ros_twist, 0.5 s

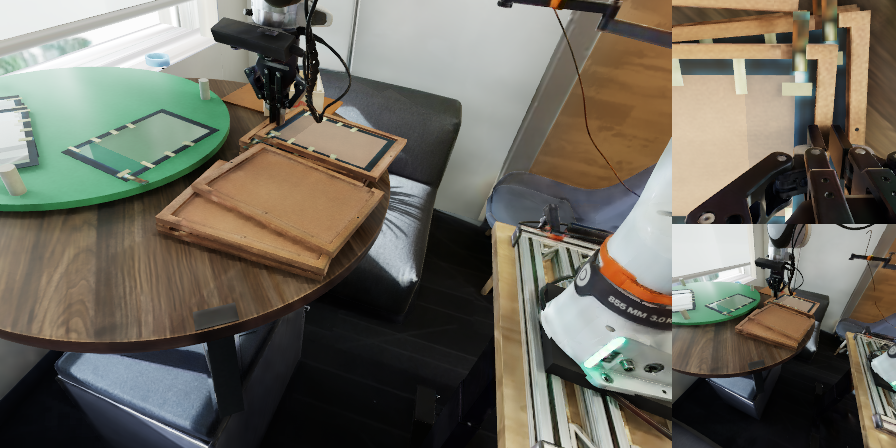R 622 -143 55, -1 0 -100, 100 -8 -1, 12. Camera 295 485 391, 21 -74 -65, -93 -36 12

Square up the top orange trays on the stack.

twist: {linear: {x: -0.014, y: -0.007, z: -0.004}, angular: {x: 0.00, y: 0.00, z: -0.02}}
gripper: {position: 0.000}
